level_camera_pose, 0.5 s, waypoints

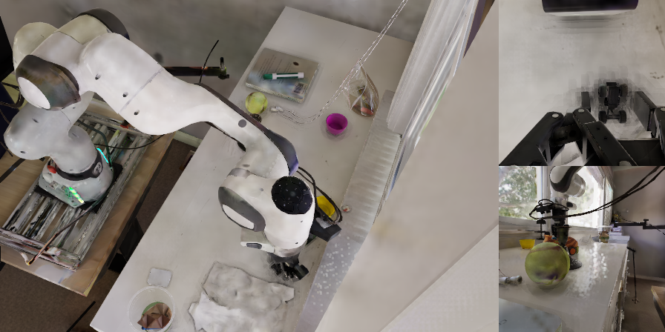R 71 994 352, 0 100 0, 63 0 -78, 48. Camera 1009, 0 85 53, 100 0 0
R518749338500600500563500422048

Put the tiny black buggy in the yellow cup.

R518749338500600500563500422008
